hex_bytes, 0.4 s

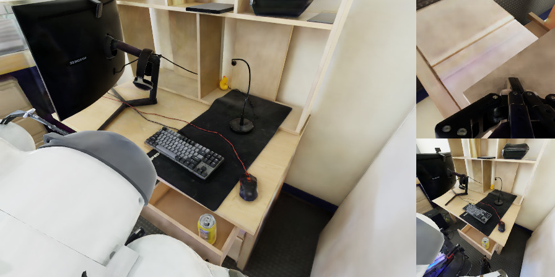R -2 778 269, -6 57 82, -67 -64 39, 0. Camera 631, 0 63 77, 100 -1 0

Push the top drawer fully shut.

6247E798C7CE6BF7B3FEA
